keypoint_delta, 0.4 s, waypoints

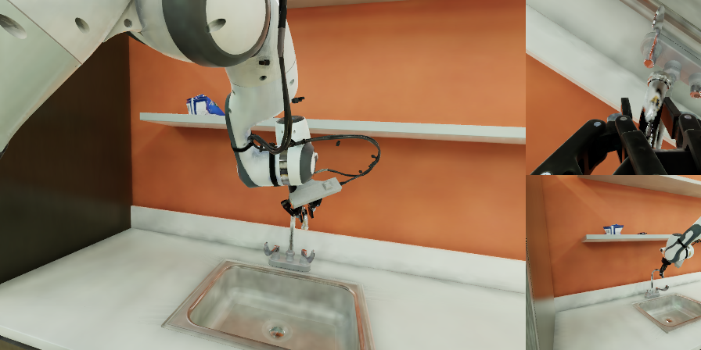R 151 247 802, 25 85 47, -91 37 -19, 34. Camera 454, 1 15 99, 100 -5 0

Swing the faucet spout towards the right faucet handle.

R511502499508495502501502500
